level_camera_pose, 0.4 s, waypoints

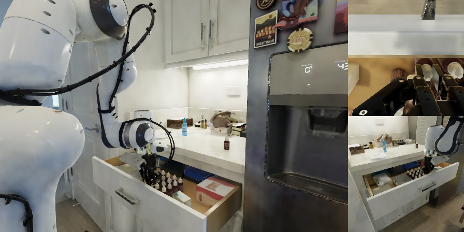R -103 410 768, 7 100 7, -72 1 69, 19. Camera 278, 0 12 99, 100 0 0
R474602442507600507428501569019

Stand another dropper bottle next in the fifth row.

R474602442507599507428500569034
